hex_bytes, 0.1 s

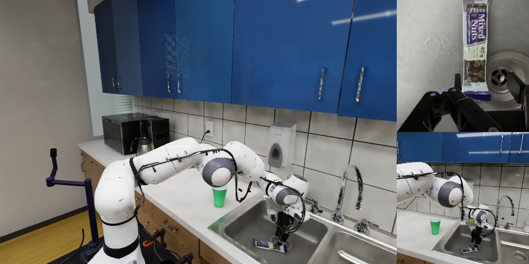R 395 755 879, -19 98 4, 22 1 98, 60. Camera 675, 0 23 97, 100 0 0

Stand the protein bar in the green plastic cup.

7F07FB82C7F580A7ED4E0
